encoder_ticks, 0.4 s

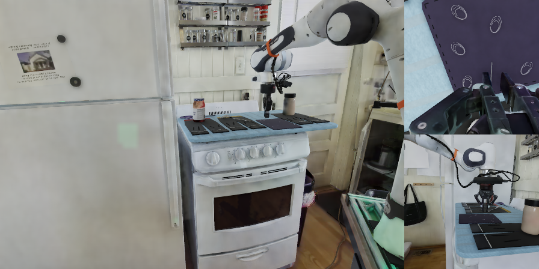R joints -21 21 -32 -95 12 113 -71, 484 435 86, 0 0 -100, -97 -26 0, 18. Camera -641 331 311, 88 37 -28, 38 -92 -4
1814,2289,1685,964,2180,3328,1238,18

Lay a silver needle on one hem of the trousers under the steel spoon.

1812,2301,1691,940,2187,3363,1235,18
